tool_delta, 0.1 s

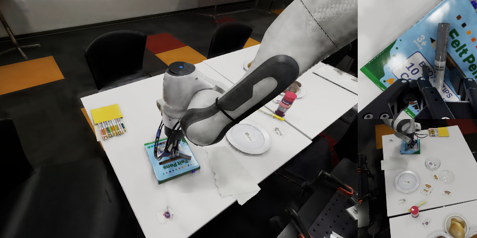R 21 586 404, 0 100 0, -31 0 -95, 36. Camera 618, 5 71 70, 100 -7 0

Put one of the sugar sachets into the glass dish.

R502508479500500499502
